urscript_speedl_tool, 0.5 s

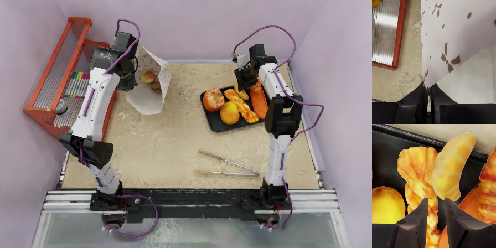R 274 891 673, -24 90 37, 87 2 50, 21. L -222 683 517, -20 85 48, 98 13 17, 4. Camera 977, 0 88 47, 100 0 0

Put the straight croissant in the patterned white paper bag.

speedl(in_tool([-0.034, 0.077, -0.055, -0.16, 0.51, 0.16]), a=5) # right
rq_move(60) # right
speedl(in_tool([0.000, 0.000, 0.000, 0.00, 0.00, 0.00]), a=5) # left
rq_move(255) # left
